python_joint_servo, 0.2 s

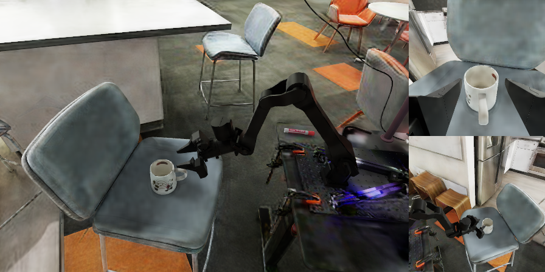R joints -8 136 54 60 -20 -6, 519 -14 144, 91 22 -34, 22 -97 -3, 67. Camera 388 533 762, 7 -74 -67, -99 -14 5
arm.servo_j([-0.142, 2.368, 0.938, 1.053, -0.353, -0.103])
arm.gripper.move(0.067)

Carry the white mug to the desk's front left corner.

arm.servo_j([-0.156, 2.405, 0.879, 1.181, -0.365, -0.105])
arm.gripper.move(0.065)
